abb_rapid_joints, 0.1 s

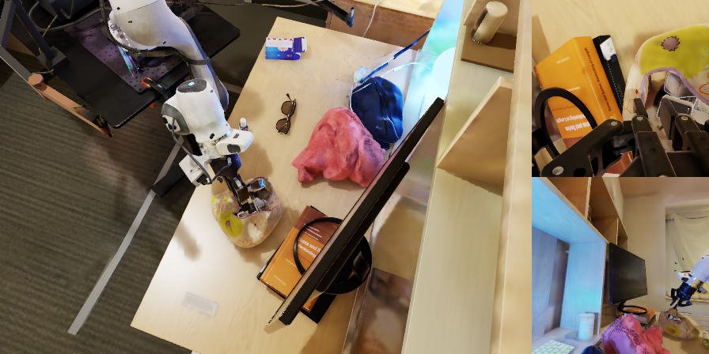R joints -28 42 5 -104 -28 183 -70, 738 -260 139, 57 -18 -80, -77 23 -60, 20. Camera 1074 -530 1138, -31 33 -89, 74 67 -1
MoveAbsJ [-27.9,42.1,5.3,-103.6,-27.5,183.1,-70.5], vmax, fine, tool0;
g_MoveTo 19.9;

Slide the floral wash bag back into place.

MoveAbsJ [-27.9,43.4,5.3,-102.1,-27.4,183.0,-70.5], vmax, fine, tool0;
g_MoveTo 20.2;
